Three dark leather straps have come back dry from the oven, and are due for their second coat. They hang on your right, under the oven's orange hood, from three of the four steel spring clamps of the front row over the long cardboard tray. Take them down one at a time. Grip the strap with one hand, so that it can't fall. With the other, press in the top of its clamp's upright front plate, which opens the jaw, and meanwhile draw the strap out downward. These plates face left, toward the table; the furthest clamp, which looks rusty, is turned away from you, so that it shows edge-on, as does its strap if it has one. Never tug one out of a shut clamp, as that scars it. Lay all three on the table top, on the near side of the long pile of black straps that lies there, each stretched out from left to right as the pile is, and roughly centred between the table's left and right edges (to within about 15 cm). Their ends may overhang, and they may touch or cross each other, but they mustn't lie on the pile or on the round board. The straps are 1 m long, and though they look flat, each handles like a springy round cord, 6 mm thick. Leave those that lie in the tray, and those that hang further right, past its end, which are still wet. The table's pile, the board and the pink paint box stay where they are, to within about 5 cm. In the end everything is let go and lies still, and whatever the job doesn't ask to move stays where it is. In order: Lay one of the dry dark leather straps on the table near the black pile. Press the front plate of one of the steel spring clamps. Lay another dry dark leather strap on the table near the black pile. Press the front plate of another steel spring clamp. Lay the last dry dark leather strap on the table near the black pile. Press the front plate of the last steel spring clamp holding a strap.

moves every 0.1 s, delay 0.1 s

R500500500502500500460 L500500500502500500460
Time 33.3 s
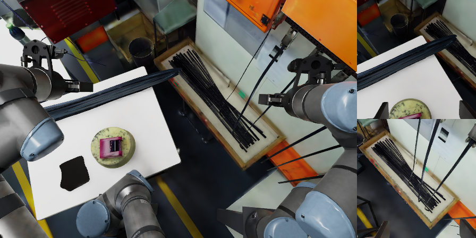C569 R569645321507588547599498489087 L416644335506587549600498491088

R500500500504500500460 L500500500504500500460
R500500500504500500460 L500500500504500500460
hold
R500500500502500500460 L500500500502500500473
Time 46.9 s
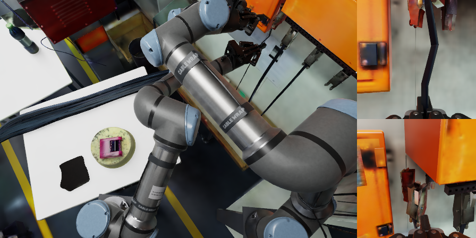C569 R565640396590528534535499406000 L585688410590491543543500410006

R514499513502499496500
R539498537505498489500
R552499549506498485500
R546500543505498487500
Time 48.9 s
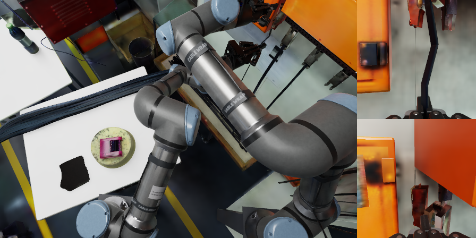C569 R579640408592514537537500407000 L585688410590491543543500410006

R505498498
R505499498
R504499499
R504499499
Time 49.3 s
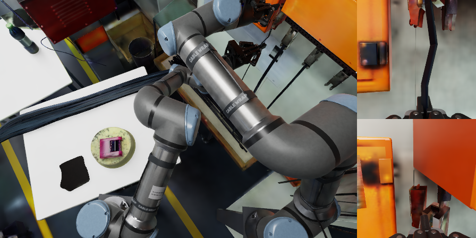C569 R580640408592514537537500407000 L585689410590491543543500410006

R504499499
R505498498
R505498498
R505498498
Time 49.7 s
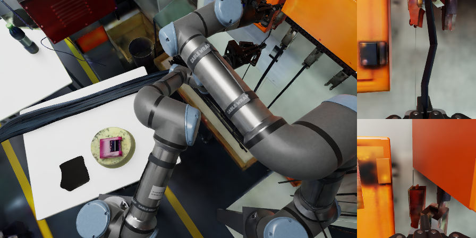C569 R581640408592514537537500407000 L585689410590491543543500410006

R505498498
R505499499
R505499499
R505499499
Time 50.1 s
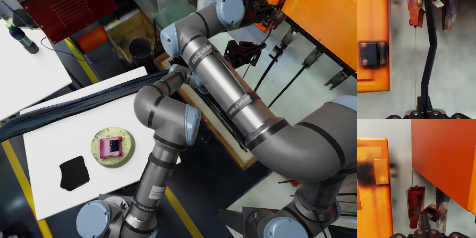C569 R582640407592514537537500407000 L585689410590491543543500410006

R500500500
R500500500
hold
hold
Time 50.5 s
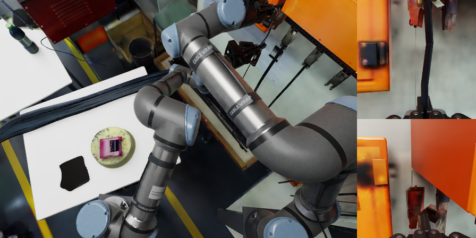C569 R582640407592514537537500407000 L585689410590491543543500410006

R500500500
R501501500
R502501499
R503501499
R504500498
R504499498
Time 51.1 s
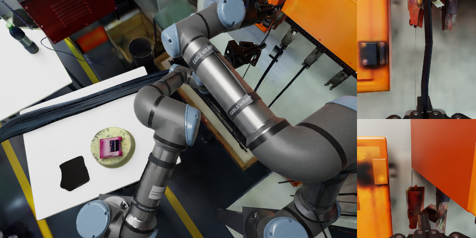C569 R582640407592514537537500407000 L585689410590491543543500410006

R504499498
R503499499
R503499499
R502499499
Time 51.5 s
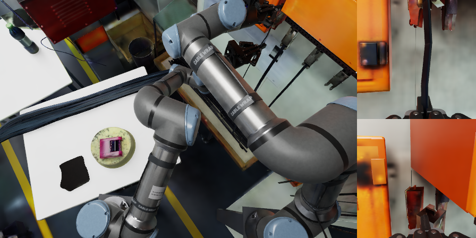C569 R583640407592514537537500407000 L585689410590491543543500410006

R502499499
R502499500
R502499500
R502499500
R502499499 L498510501
R502499499 L492530503
R502499499 L489540504
R502499499 L490536504
R502499499 L492526503
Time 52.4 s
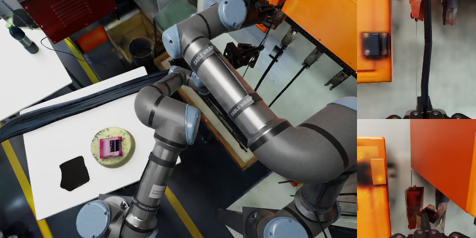C569 R583640407592514537537500407000 L584693410590491543543500410006

R502499499 L495515502
R502499500 L498508501
R502499500 L499504500
R502499500 L500503500
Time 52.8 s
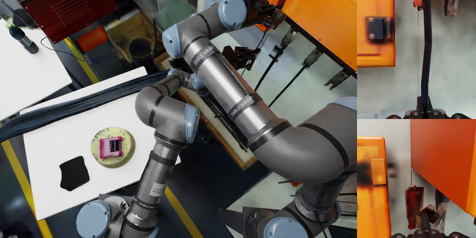C569 R583640407592514537537500407000 L583698411590491543543500410006

R502499499
R502499499
R502499499
R502499499
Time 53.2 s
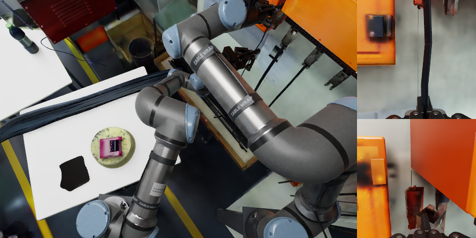C569 R583640407592514537537500407000 L583699411590491543543500410006

R502499499
R502499499
R499500498
R490502492500499499500
R478504484501497498500
R464506475501496496500
R454506466502494495500
R447504460503492493500
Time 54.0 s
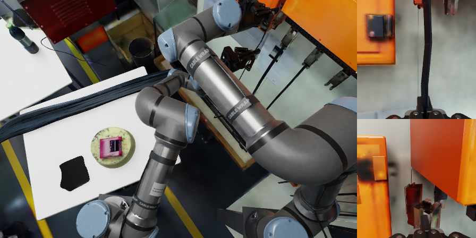C569 R580641405592513538538500408000 L583699411590491543543500410006

R445501457504491493500
R448497458504491493500
R455495462504491493500
R466494471503493495500
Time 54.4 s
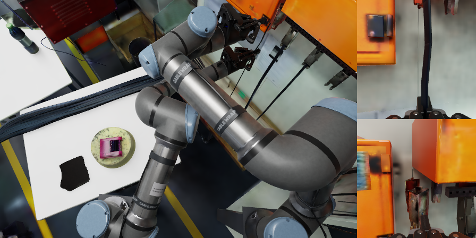C569 R567642395590507544544500410000 L583699411590491543543500410006

R477495480502495496500
R487496488501497498500
R493497494
R497498497
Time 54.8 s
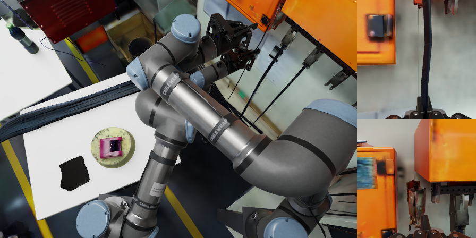C569 R559641389587502549549500413000 L583699411590491543543500410006

R498499498
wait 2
R502497500500498500500
R507491501501494499500
R515483503501487498500
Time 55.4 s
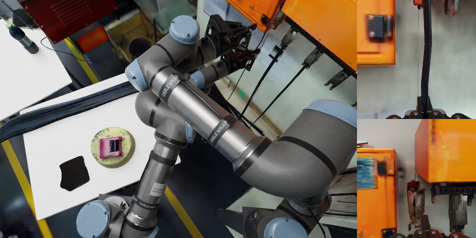C569 R559640388587502550550500413000 L583699411590491543543500410006

R522477502501480498500
R529474499500473498500
R531476493499466499500
R531484485498462500500
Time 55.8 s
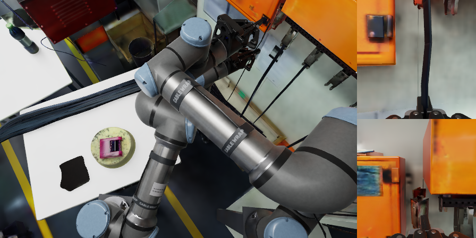C569 R563635388578500562562499422000 L583699411590491543543500410006

R527495475496459501500
R522509466495459503500
R516520458494460504500
R511528454493464505500
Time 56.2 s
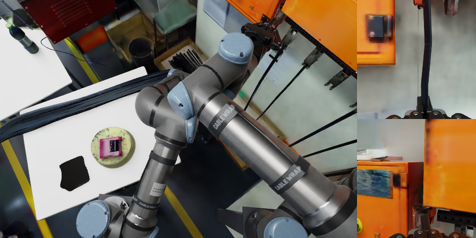C569 R570632384554502584584498446000 L583699411590491543543500410006

R506531456493470505500
R504527464494477504500
R502520475496485503500
R501513485497491502500
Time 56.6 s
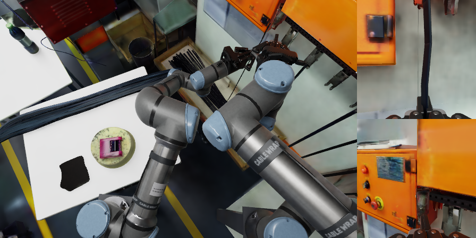C569 R572638374532508594595499468000 L583699411590491543543500410006

R501507492499496501500
R501504496
R501502499
hold
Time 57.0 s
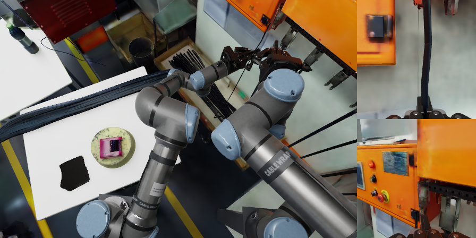C569 R572641370525510596597500475000 L583699411590491543543500410006

hold
hold
hold
L496499503499499500495
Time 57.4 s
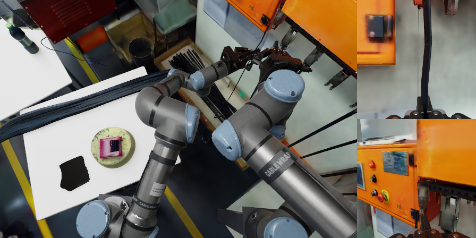C569 R572641370525510596597500475000 L583699411590491543543500410006

L486496510495497501495
L470493521488493502495
L449490532481488503495
L426490539473483504495
L405492539467479505495
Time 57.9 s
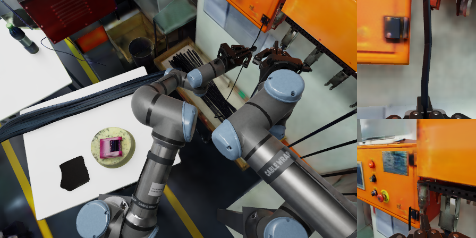C569 R572641371525510596597500475000 L577697415588496548548494412006

L385497533461475505495
L369504520457472505495
L395506510466477504495
L388514494465476504495
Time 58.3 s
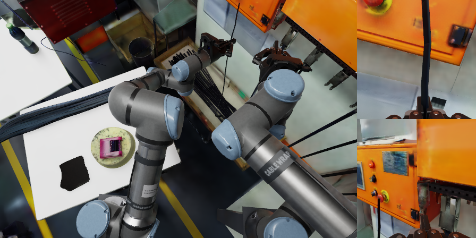C569 R572641371525510596597500475000 L555696423578514561562475426006

L383521478464474504495
L374529461462472504495
L400525464470478503495
L401529452470477503495
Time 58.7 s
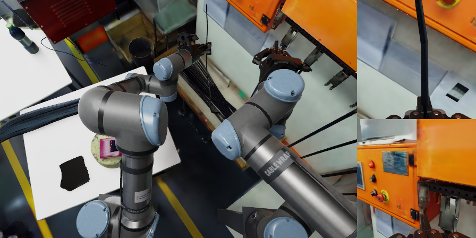C569 R572641371525510596597500475000 L524700420562538569578457454006

L408532444471478503495
L412533438472479502495
L423532438475481502495
L441526449481485502495
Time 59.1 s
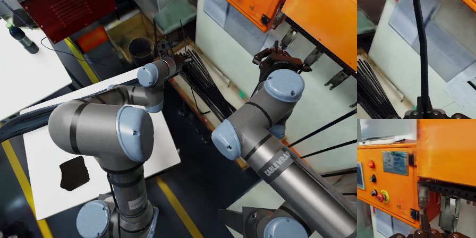C569 R572641371525510596597500475000 L502707408548556567585451480006

L461518464487490501495
L477511478492494501495
L488506488496497500495
L494503494
